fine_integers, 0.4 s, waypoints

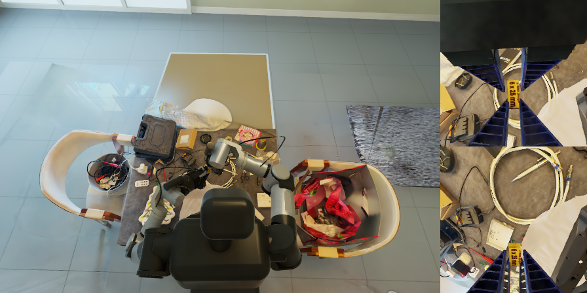R 421 43 193, 19 15 -97, -76 -60 -24, 25. L 408 64 184, 59 -60 -54, -79 -56 -24, 16. Camera -90 -9 1401, 47 0 -88, -2 -100 -1
42126,4325,19336,-26263,12767,-1617,2544,40768,6409,18389,21972,-13261,13585,1621

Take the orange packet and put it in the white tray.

42238,3755,20113,-26331,12731,-1634,2552,40308,7018,18278,21975,-13202,13579,0
